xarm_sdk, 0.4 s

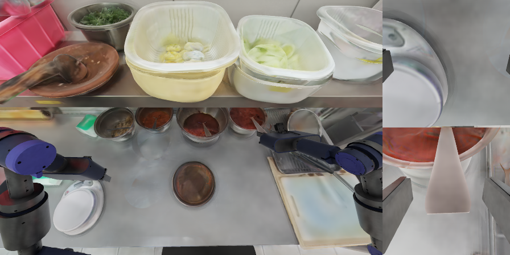R 603 -218 145, 67 8 -74, 12 -99 0, 54. L 419 474 122, 0 1 -100, -2 -100 -1, 90. Camera 299 115 665, 54 -1 -84, -1 -100 1
right.set_servo_cartesian([602.7, -218.2, 144.7, 179.7, -42.2, 7.0])
right.set_gripper_position(510)
left.set_servo_cartesian([419.4, 474.4, 122.1, -179.6, -0.3, -1.3])
left.set_gripper_position(849)

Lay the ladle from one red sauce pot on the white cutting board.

right.set_servo_cartesian([602.7, -218.2, 143.4, 179.5, -42.1, 7.1])
right.set_gripper_position(0)
left.set_servo_cartesian([420.6, 476.3, 123.2, -179.6, -0.4, -1.3])
